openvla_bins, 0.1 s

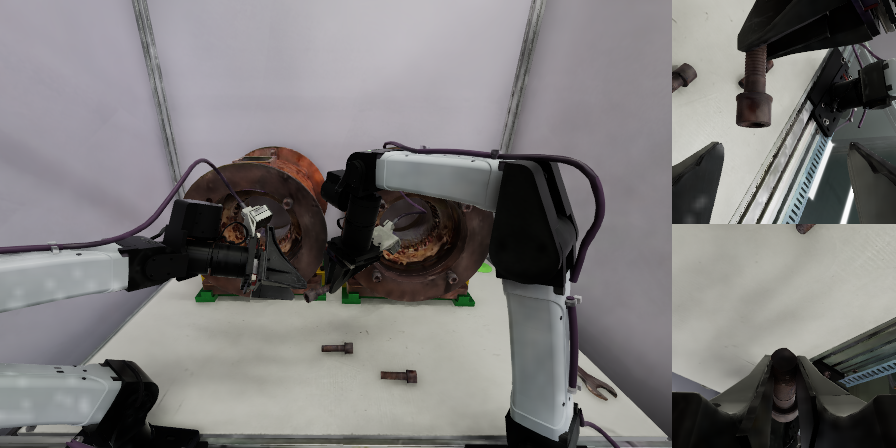R -4 123 557, -16 87 47, 59 46 -66, 13. L -80 116 503, 92 17 36, 40 -45 -79, 73. Camera 500, 0 -93 -37

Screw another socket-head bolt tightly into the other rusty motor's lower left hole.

128 128 128 128 128 128 0 128 128 128 128 128 128 214
